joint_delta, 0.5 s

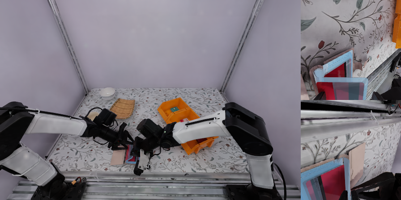R joints 69 119 76 -5 -15 -106, 149 107 65, 0 70 -72, -1 72 70, 3. L joints -36 88 36 -7 35 -48, 197 131 62, 0 -72 -70, 2 -70 72, 55. Camera -169 8 666, 77 2 -64, 2 -100 -1

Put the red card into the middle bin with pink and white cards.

R493490357774472541497 L639442396549691591494
